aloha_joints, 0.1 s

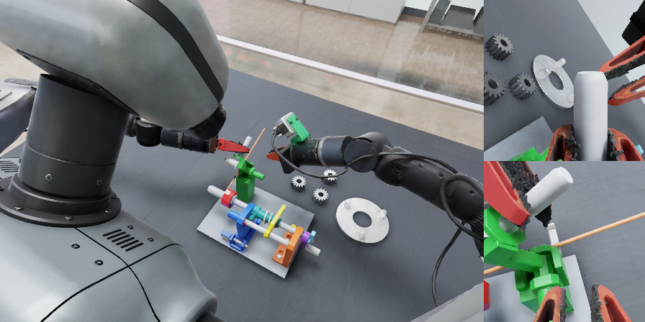R joints 28 139 -68 2 -32 -9, 442 -35 187, 10 81 -57, 96 -23 -16, 11. L joints -11 132 -59 111 11 -131, 426 43 179, 42 -89 -18, -54 -40 74, 14. Camera 4 -197 696, 57 33 -76, 50 -87 0
[-0.198, 2.309, -1.035, 1.936, 0.185, -2.290, 0.17, 0.490, 2.432, -1.192, 0.038, -0.563, -0.156, 0.13]

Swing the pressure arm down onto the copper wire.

[-0.033, 2.297, -0.994, 2.748, 0.342, -2.660, 0.00, 0.490, 2.432, -1.192, 0.038, -0.563, -0.156, 0.12]
